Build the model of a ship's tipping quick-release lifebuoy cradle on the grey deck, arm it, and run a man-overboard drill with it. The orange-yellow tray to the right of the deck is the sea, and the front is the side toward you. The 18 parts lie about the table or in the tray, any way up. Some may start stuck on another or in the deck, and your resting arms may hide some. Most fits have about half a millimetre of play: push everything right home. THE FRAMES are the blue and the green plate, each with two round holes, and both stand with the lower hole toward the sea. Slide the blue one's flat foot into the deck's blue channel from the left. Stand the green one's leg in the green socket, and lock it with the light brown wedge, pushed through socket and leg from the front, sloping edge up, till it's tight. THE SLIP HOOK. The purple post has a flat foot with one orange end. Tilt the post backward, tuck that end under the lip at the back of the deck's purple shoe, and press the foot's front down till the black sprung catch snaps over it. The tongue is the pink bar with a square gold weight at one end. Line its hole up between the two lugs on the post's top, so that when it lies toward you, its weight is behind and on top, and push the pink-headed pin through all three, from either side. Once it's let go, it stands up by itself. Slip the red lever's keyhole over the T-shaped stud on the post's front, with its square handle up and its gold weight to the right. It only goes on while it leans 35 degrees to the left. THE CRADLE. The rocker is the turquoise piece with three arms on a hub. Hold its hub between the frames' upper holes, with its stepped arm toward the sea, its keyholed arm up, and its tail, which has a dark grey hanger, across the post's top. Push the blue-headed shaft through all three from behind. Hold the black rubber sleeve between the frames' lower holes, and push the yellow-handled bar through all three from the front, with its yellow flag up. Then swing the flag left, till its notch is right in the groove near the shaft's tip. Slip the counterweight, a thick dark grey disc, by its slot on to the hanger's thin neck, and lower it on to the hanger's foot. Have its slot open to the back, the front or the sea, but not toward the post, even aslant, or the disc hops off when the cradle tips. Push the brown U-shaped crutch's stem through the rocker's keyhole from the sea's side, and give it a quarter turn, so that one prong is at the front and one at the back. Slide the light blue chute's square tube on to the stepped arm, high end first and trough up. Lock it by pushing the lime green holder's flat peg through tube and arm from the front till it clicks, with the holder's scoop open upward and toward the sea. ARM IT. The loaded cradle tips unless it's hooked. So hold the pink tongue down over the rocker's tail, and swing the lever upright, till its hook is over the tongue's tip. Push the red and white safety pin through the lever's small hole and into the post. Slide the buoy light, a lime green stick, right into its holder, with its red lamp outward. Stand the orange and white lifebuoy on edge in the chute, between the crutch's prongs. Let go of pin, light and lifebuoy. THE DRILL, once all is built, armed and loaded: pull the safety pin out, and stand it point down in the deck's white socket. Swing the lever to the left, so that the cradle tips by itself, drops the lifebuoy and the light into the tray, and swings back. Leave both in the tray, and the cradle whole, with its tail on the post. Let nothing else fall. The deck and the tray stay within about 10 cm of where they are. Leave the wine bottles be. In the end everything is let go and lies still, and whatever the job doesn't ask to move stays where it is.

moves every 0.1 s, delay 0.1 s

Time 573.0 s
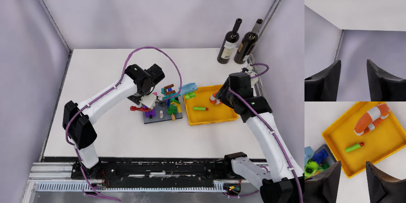C560 R578689368513568572584531456041 L461684383463585538462524411038

L444497520508456467500
L444498519512456467500
L447496520516457467500
L459494517517464471500
L469495515516470475500
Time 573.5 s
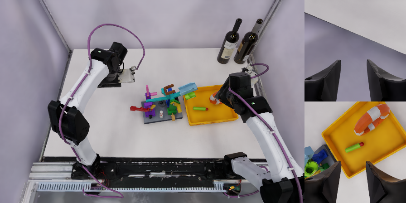C560 R578689368513568572584531456041 L431685388470591527524535410038

L489496511512482481500
L504497508509491486500
L513496506507497490500
L514496505506499492500
L512495504505499493500
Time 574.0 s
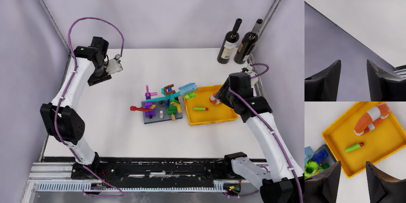C560 R578689368513568572584531456041 L424685390475592530542538418038

L511495504505500494500
L510496503504500495500
L508496503504500496500
L506498502502501498500
L503499502
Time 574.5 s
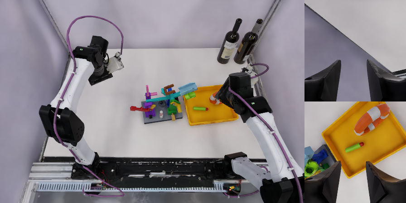C560 R578689368513568572584531456041 L427684390480592534545539420038

hold
hold
hold
hold
hold
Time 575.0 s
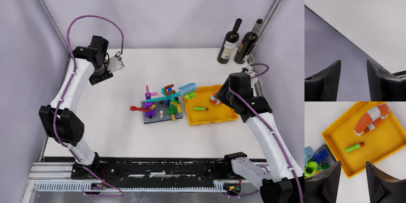C560 R578689368513568572584531456041 L427684390480592534545539420038

hold
hold
hold
hold
hold
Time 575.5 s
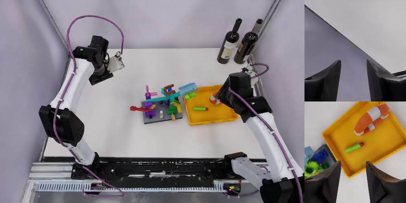C560 R578689368513568572584531456041 L427684390480592534545539420038

hold
hold
hold
hold
hold
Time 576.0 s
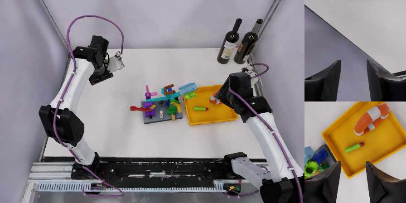C560 R578689368513568572584531456041 L427684390480592534545539420038

done
